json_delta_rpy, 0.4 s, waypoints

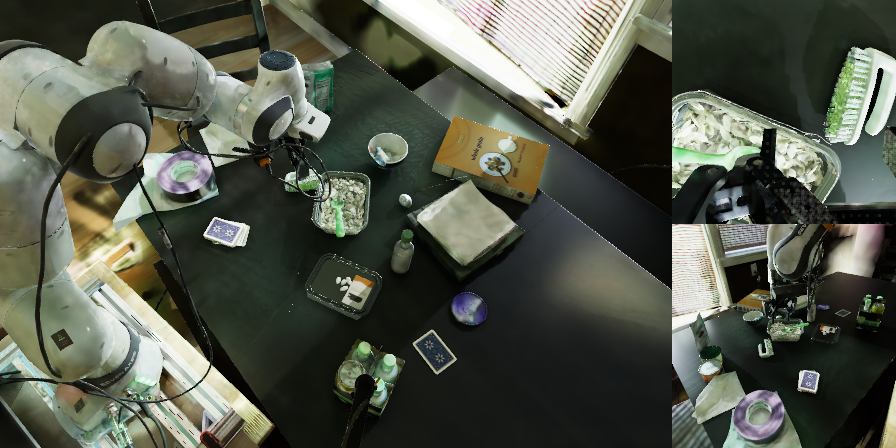R 586 45 169, 7 1 -100, 47 88 4, 66. Camera 82 -510 1086, 40 34 -85, 64 -76 0

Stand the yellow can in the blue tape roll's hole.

{"arm": {"position": {"x": -112.6, "y": -137.5, "z": 20.9}, "rotation": {"roll": 0.6, "pitch": 1.6, "yaw": -7.9}}}
